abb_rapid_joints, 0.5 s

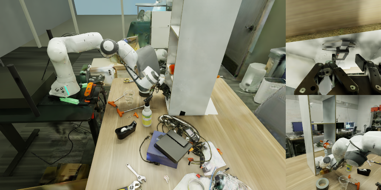R joints 24 83 -32 -62 -62 187 105, 817 114 46, 69 -12 -72, 18 98 2, 46. Camera 579 -1000 872, -1 80 -59, 100 1 0
MoveAbsJ [23.6,82.9,-31.9,-62.3,-62.1,186.6,104.7], vmax, fine, tool0;
g_MoveTo 46.1;

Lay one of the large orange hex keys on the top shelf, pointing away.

MoveAbsJ [40.4,68.9,-46.3,-88.9,-72.6,196.2,121.7], vmax, fine, tool0;
g_MoveTo 46.4;
